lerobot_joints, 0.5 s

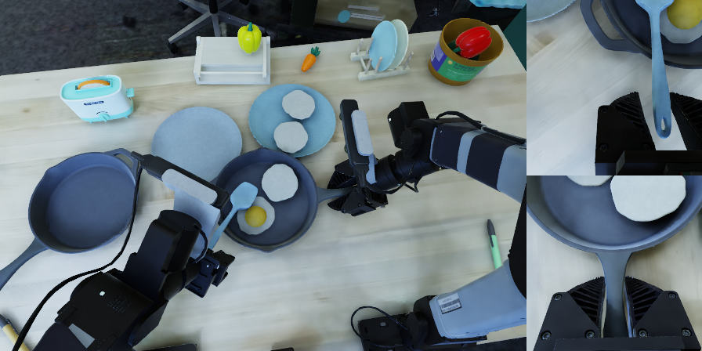R joints -5 99 52 -45 -41 -89, 273 -145 23, 2 66 -75, 100 -9 -4, 21. L joints -36 53 27 -34 -1 0, 196 107 50, 42 -29 -86, -58 -81 -1, 34. Camera 58 25 655, 41 -5 -91, -13 -99 0
{"right_j1.pos": -4.6, "right_j2.pos": 98.9, "right_j3.pos": 51.8, "right_j4.pos": -44.8, "right_j5.pos": -40.9, "right_j6.pos": -88.9, "right_grip.pos": 23, "left_j1.pos": -36.4, "left_j2.pos": 52.9, "left_j3.pos": 27.3, "left_j4.pos": -33.9, "left_j5.pos": -0.6, "left_j6.pos": 0.1, "left_grip.pos": 36}

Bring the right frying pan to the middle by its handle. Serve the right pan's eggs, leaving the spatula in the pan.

{"right_j1.pos": -4.2, "right_j2.pos": 98.8, "right_j3.pos": 51.8, "right_j4.pos": -44.9, "right_j5.pos": -41.0, "right_j6.pos": -89.0, "right_grip.pos": 0, "left_j1.pos": -36.7, "left_j2.pos": 51.7, "left_j3.pos": 27.0, "left_j4.pos": -31.1, "left_j5.pos": -0.9, "left_j6.pos": -0.9, "left_grip.pos": 37}
